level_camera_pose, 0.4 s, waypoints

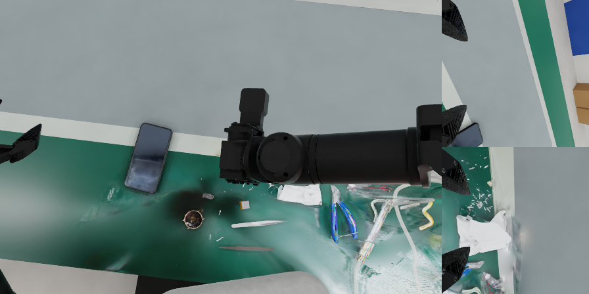R 122 908 131, 37 93 6, 92 -36 -13, 78. L -394 793 229, 39 60 70, 86 3 -51, 92. Camera 1003, 0 98 19, 100 0 0
R530727283537593506592464487078 L401698307539560570586503449092

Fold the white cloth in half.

R529715283526596506596474487092
